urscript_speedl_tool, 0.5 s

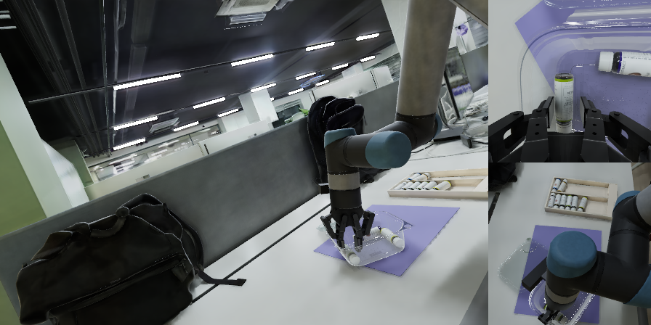R 159 347 614, -26 97 0, 97 26 -1, 32. Camera 384, -3 7 100, 93 37 0

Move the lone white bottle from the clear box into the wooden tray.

speedl(in_tool([0.000, 0.012, 0.002, -0.16, 0.00, 0.01]), a=5)
rq_move(159)
